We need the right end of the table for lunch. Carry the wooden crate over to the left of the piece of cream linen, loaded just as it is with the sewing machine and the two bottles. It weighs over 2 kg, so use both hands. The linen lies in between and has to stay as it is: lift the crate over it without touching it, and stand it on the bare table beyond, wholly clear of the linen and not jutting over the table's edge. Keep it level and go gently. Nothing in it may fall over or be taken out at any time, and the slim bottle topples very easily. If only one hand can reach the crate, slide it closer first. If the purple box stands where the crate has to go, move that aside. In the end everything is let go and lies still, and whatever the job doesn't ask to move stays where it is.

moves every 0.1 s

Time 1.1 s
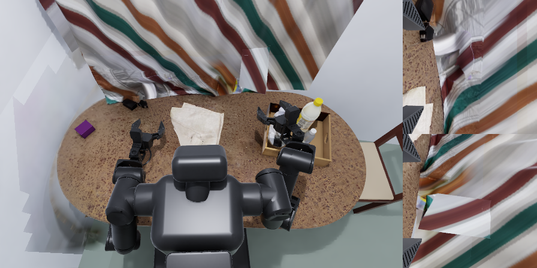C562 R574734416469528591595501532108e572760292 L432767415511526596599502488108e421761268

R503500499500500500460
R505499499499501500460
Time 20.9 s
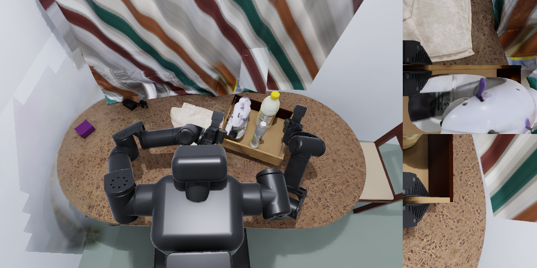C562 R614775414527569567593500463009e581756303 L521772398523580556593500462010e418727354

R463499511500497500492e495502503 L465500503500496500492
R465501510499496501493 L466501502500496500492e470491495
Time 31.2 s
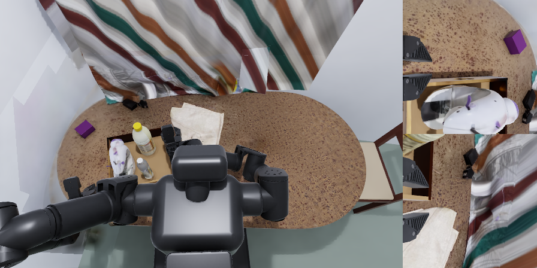C562 R457765396477556580596500528040e553747338 L379766325487580559598500521020e392638259

hold
hold
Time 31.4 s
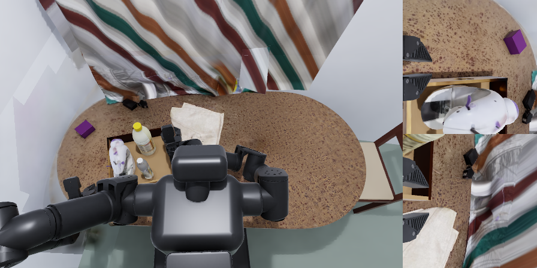C562 R457765396477556580596500528040e553747338 L379766325487580559598500521020e392638259

hold
hold
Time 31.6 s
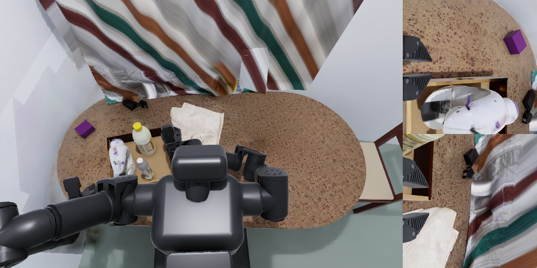C562 R457765396477556580596500528040e553747338 L379766325487580559598500521020e392638259

hold
hold
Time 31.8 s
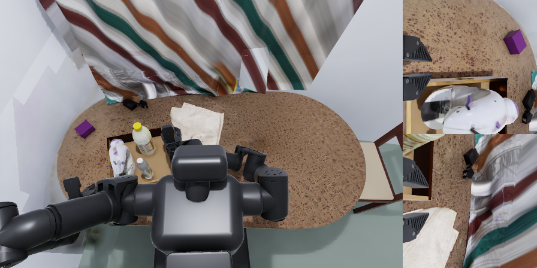C562 R457765396477556580596500528040e553747338 L379766325487580559598500521020e392638259

hold
hold
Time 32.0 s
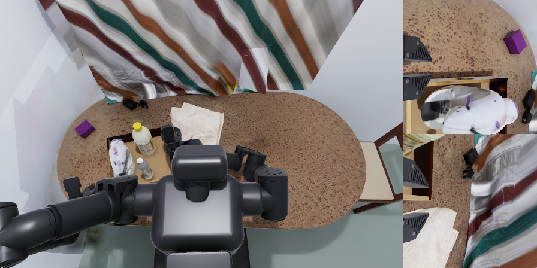C562 R457765396477556580596500528040e553747338 L379766325487580559598500521020e392638259

done
